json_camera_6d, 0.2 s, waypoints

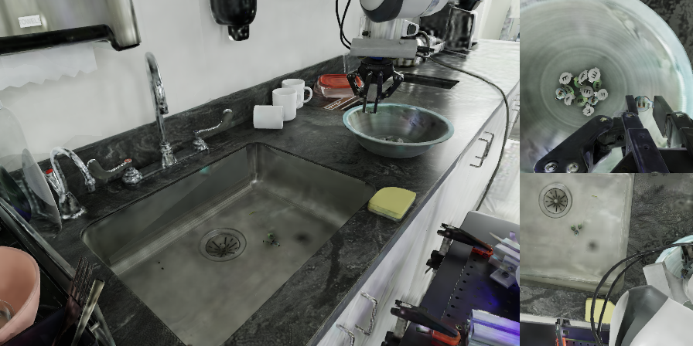R 283 -169 859, 2 85 52, -94 -15 29, 20. Camera 572, -3 -85 -52
{"arm": {"position": [0.283, -0.169, 0.859], "rotation": [-0.329, 0.498, -0.802, -0.944, -0.152, 0.293], "gripper": 0.020}}

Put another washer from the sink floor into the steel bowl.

{"arm": {"position": [0.317, -0.158, 0.880], "rotation": [-0.335, 0.499, -0.799, -0.941, -0.144, 0.305], "gripper": 0.000}}
